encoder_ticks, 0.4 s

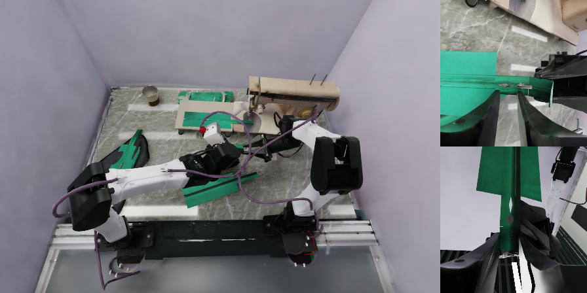R joints -3 93 54 -59 -67 70, 245 -151 179, -1 92 -38, -98 -8 -18, 24. L joints -69 97 69 -12 -35 -67, 235 -103 176, 77 -38 -51, -3 -82 57, 24. Camera -134 -8 861, 51 -7 -86, -9 -100 2
2012,3110,2661,1373,1284,2849,24,1268,3153,2836,1911,1646,1291,24

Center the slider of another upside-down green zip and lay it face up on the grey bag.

2012,3110,2661,1375,1284,2849,0,1266,3154,2843,1909,1638,1284,24
